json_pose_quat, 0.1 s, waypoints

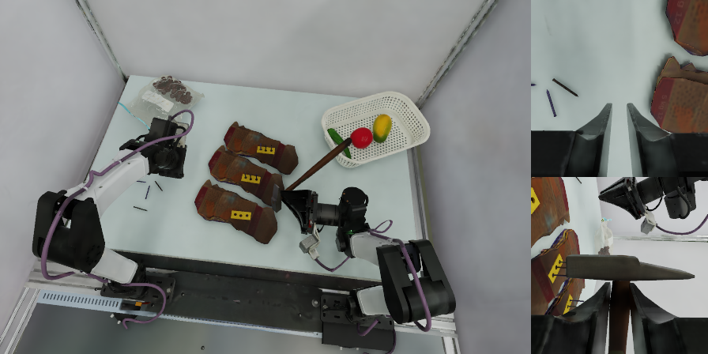R 258 -75 169, 4 100 -8, 1 8 100, 20. L 335 255 101, 45 -3 -89, -7 -100 0, 16. Camera -91 -43 955, 46 3 -89, 10 -99 2
{"right": {"position": [0.258, -0.075, 0.169], "rotation": [0.011, 0.017, 0.733, 0.680], "gripper": 0.020}, "left": {"position": [0.335, 0.255, 0.101], "rotation": [0.009, 0.972, -0.034, 0.232], "gripper": 0.016}}

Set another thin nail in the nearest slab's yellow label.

{"right": {"position": [0.255, -0.076, 0.166], "rotation": [0.004, 0.015, 0.734, 0.679], "gripper": 0.000}, "left": {"position": [0.325, 0.277, 0.103], "rotation": [0.020, 0.980, 0.147, 0.130]}}
